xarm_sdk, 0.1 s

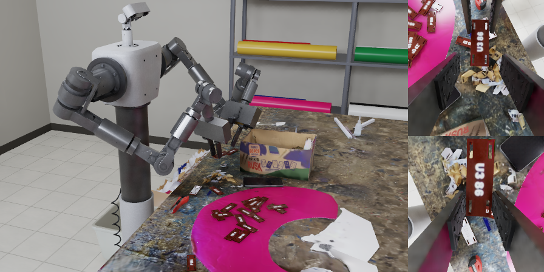R 392 -7 148, 9 29 -95, 93 -36 -2, 27. L 422 64 179, -23 -53 -82, -92 39 0, 43. Camera 938 -1680 868, -32 88 -34, 94 34 0
right.set_servo_cartesian([391.6, -6.8, 147.8, -178.8, -17.7, 68.7])
right.set_gripper_position(246)
left.set_servo_cartesian([421.5, 64.0, 178.5, 179.7, -35.3, -112.5])
left.set_gripper_position(389)

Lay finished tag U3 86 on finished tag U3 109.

right.set_gripper_position(146)
left.set_servo_cartesian([422.9, 65.4, 179.7, 179.9, -35.3, -112.8])
left.set_gripper_position(395)
